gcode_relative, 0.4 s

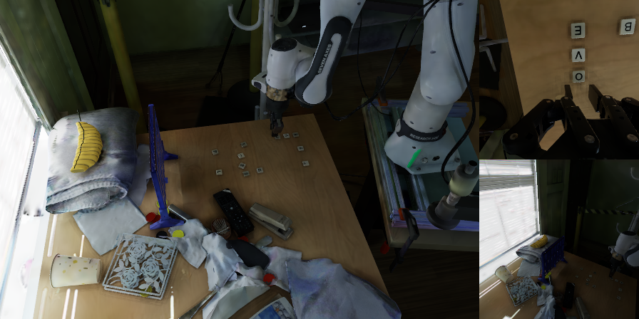R 419 -95 36, 2 -1 -100, -16 99 -1, 31. Camera 483 876 1020, 4 -65 -76, -100 -6 0

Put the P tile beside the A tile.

G91 G1 X95.8 Y37.6 Z-0.6 A0.0 B-0.2 C-35.2 S31.1
